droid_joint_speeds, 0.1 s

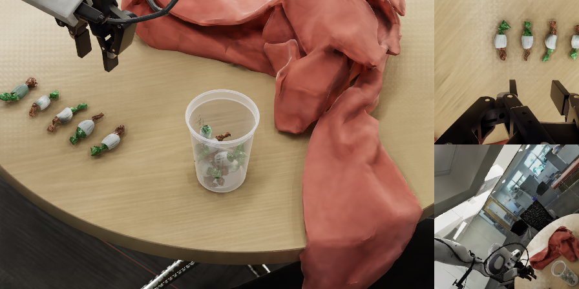R joints 38 46 -9 -116 18 162 -13, 505 255 119, 0 -1 -100, -44 90 -1, 44. Camera 295 -461 768, 32 58 -75, 88 -47 1

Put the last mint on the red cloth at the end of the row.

done
